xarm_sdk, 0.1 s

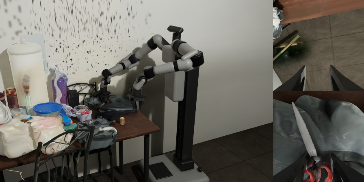R 488 -258 47, 1 -2 -100, 53 -85 2, 39. L 410 321 216, 0 0 -100, -100 8 0, 36. Camera 911 1702 867, -32 -88 -34, -94 34 0
right.set_servo_cartesian([488.2, -257.7, 47.1, 178.7, -0.2, 31.8])
right.set_gripper_position(370)
left.set_servo_cartesian([410.1, 320.6, 215.8, -179.8, 0.0, -94.5])
left.set_gripper_position(343)

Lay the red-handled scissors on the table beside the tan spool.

right.set_servo_cartesian([487.1, -255.7, 47.1, 179.4, -0.1, 31.8])
right.set_gripper_position(287)
left.set_servo_cartesian([410.2, 320.7, 215.8, -179.8, 0.1, -94.4])
left.set_gripper_position(352)
